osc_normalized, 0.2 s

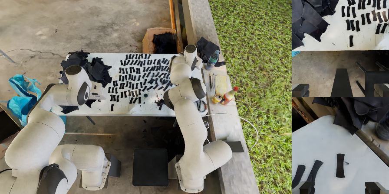R 777 -373 90, 29 -23 -93, -61 -79 1, 62. L 325 305 306, -2 1 -100, 0 -100 -1, 78. Camera -100 -32 1159, 47 2 -89, 2 -100 -1

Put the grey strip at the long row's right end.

done
